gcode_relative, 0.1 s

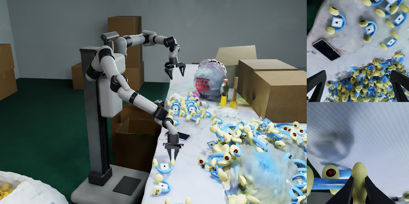R 556 -437 73, 12 -42 -90, 95 31 -2, 13. L 388 213 330, 28 -7 -96, 65 75 13, 89. Camera 881 -1586 820, -33 88 -34, 94 35 0

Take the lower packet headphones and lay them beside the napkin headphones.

T1 G91 G1 X0.1 Y-0.1 Z-2.6 A0.0 B0.2 C0.0 S7.2
T2 G91 G1 X0.0 Y0.0 Z0.0 A0.0 B0.0 C0.0 S90.0
